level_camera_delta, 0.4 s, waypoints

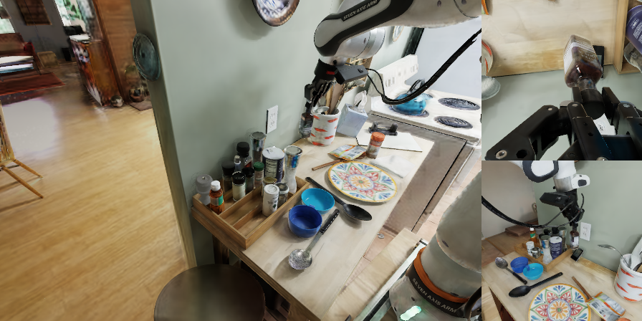R 266 336 860, -17 96 21, -79 -1 -61, 27. Camera 644, 0 57 82, 100 0 0

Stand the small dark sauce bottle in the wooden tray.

R363486399500480498473
